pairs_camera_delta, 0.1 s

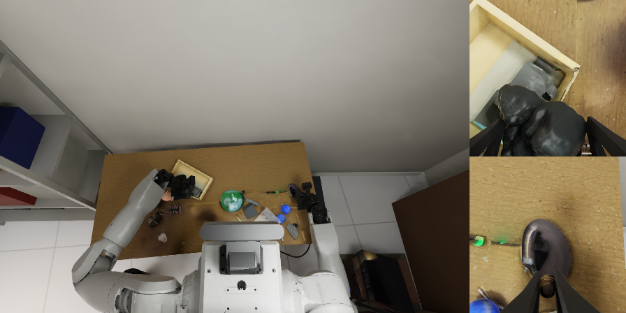R 343 199 1275, -13 -28 95, 98 -17 9, 13. L -248 180 1280, 43 41 80, 12 85 -51, 75. Camera 1315, 1 -43 -90

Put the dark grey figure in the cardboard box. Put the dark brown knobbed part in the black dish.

R: position x=+1 y=-14 z=+15 rotation rx=+0.5 ry=+0.0 rz=+0.2 grip=-8 | L: position x=-12 y=-35 z=+14 rotation rx=-0.1 ry=-0.4 rz=+0.3 grip=-8
